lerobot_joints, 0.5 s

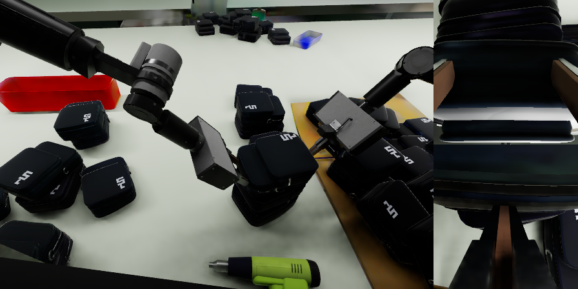R joints -2 59 7 -85 118 78 -61, 522 -202 179, -21 53 -82, 92 38 0, 0. L joints -37 87 25 -107 83 -29 -40, 443 -16 185, 23 -56 -79, 92 38 0, 62. Torso joints 474. Base. Head 6 47. Camera 132 8 612, 68 8 -73, 11 -99 0
{"right_j1.pos": -1.7, "right_j2.pos": 58.7, "right_j3.pos": 7.4, "right_j4.pos": -84.8, "right_j5.pos": 117.6, "right_j6.pos": 78.4, "right_j7.pos": -60.6, "right_grip.pos": 0, "left_j1.pos": -36.6, "left_j2.pos": 87.4, "left_j3.pos": 24.6, "left_j4.pos": -107.1, "left_j5.pos": 83.4, "left_j6.pos": -28.6, "left_j7.pos": -39.7, "left_grip.pos": 84, "t1.pos": 474.0, "forward.pos": 0.0, "left.pos": 0.0, "turn_left.pos": 0.0, "pan.pos": 5.9, "tilt.pos": 46.9}

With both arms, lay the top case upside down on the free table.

{"right_j1.pos": -2.9, "right_j2.pos": 56.6, "right_j3.pos": 9.2, "right_j4.pos": -86.1, "right_j5.pos": 120.5, "right_j6.pos": 76.2, "right_j7.pos": -60.0, "right_grip.pos": 0, "left_j1.pos": -36.3, "left_j2.pos": 82.6, "left_j3.pos": 22.6, "left_j4.pos": -109.5, "left_j5.pos": 87.2, "left_j6.pos": -26.8, "left_j7.pos": -39.4, "left_grip.pos": 82, "t1.pos": 474.0, "forward.pos": 0.0, "left.pos": 0.0, "turn_left.pos": 0.6, "pan.pos": 5.9, "tilt.pos": 46.8}
